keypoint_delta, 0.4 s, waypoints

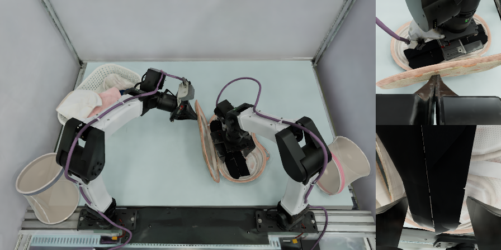R 153 932 409, 0 100 3, 96 -1 28, 87. L 6 784 498, 93 37 -8, -7 -2 -100, 0. Camera 963, -2 86 51, 100 2 0

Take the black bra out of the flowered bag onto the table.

R498494504556500518453498487 L500500500500500500500500500
